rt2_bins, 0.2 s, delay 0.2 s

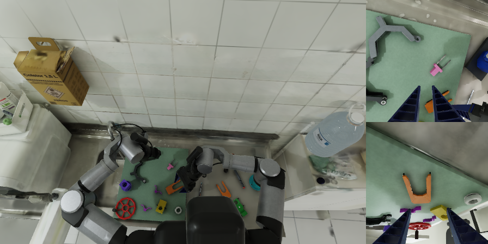R 271 85 68, -22 43 -88, -89 -45 1, 57. L 406 202 149, 20 -25 -95, 11 -95 28, 20. Camera 58 50 1170, 48 0 -88, -2 -100 -1

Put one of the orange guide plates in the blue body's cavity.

0 128 131 127 128 128 128 114 128 128 128 128 128 128 206
